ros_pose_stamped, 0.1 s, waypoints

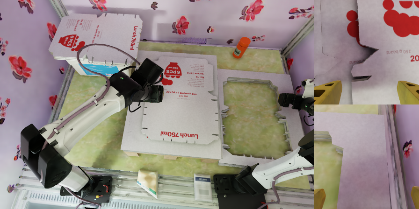R 354 -599 71, 70 -12 -70, -10 -99 7, 91. L 333 42 173, 44 -19 -88, -18 -98 12, 58. Camera -6 10 803, 41 1 -91, -1 -100 -2
right_pose: {position: {x: 0.3536, y: -0.5985, z: 0.0707}, orientation: {x: 0.922, y: -0.031, z: 0.383, w: 0.052}}
right_gripper: {position: 0.0911}
left_pose: {position: {x: 0.3325, y: 0.0418, z: 0.1735}, orientation: {x: 0.966, y: -0.071, z: 0.235, w: 0.079}}
left_gripper: {position: 0.0576}

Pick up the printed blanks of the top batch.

right_pose: {position: {x: 0.3407, y: -0.5907, z: 0.0329}, orientation: {x: 0.936, y: -0.035, z: 0.350, w: 0.032}}
right_gripper: {position: 0.0921}
left_pose: {position: {x: 0.3326, y: 0.0426, z: 0.1739}, orientation: {x: 0.966, y: -0.071, z: 0.235, w: 0.079}}
left_gripper: {position: 0.0585}
